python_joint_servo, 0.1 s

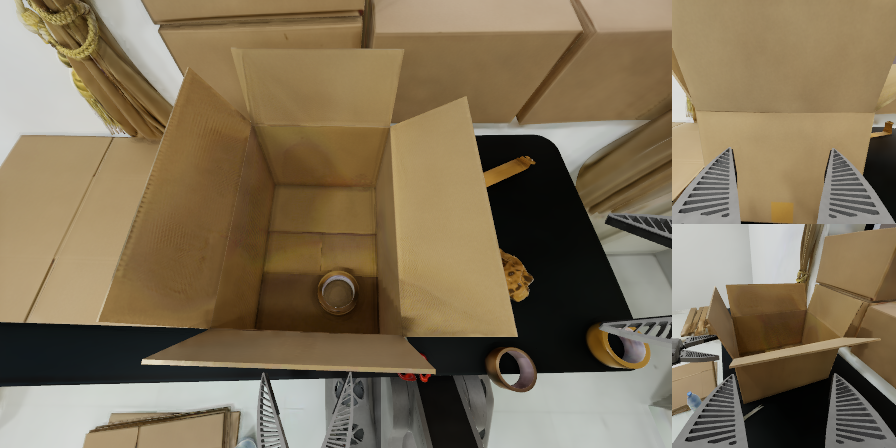R joints -80 -59 28 -143 55 -56 47, 401 -77 388, 34 80 -49, 93 -36 5, 119. L joints 147 -3 -9 -127 -9 -31 -11, 275 284 202, 99 1 -15, 1 -100 0, 120. Camera 321 238 698, 40 0 -91, 0 -100 0
right.servo_j([-1.393, -1.038, 0.494, -2.496, 0.952, -0.977, 0.827])
right.gripper.move(0.119)
left.servo_j([2.561, -0.049, -0.159, -2.213, -0.152, -0.546, -0.186])
left.gripper.move(0.120)

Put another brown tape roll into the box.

right.servo_j([-1.601, -0.944, 0.664, -2.544, 0.871, -0.966, 0.901])
right.gripper.move(0.120)
